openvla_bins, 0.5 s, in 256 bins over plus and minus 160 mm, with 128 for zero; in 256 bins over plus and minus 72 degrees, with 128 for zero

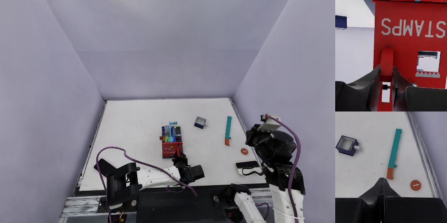R 386 98 628, 16 -50 85, 99 13 -11, 0. L 63 243 771, -5 -15 99, -100 4 -4, 16. Camera 878, 0 -62 -79

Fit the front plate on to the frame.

128 128 128 128 128 128 0 130 132 132 128 129 127 2
